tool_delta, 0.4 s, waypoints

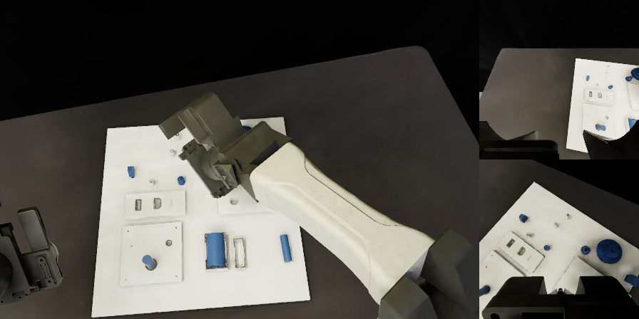R -41 662 284, -33 86 38, 76 0 65, 10. L -292 544 121, -19 70 69, 97 2 25, 74. Camera 754, 0 89 45, 100 1 0

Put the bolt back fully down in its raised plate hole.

R503583494489498517490 L500500500500500500500
